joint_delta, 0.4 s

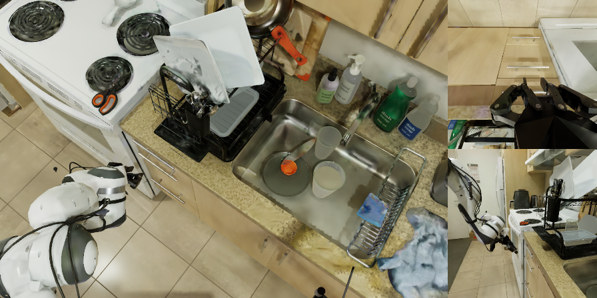R joints 8 40 -9 -109 -83 163 120, 679 -12 -79, 47 -36 -81, 60 80 -1, 42. Camera 112 -353 1273, 44 1 -90, -1 -100 -1

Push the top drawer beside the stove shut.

done
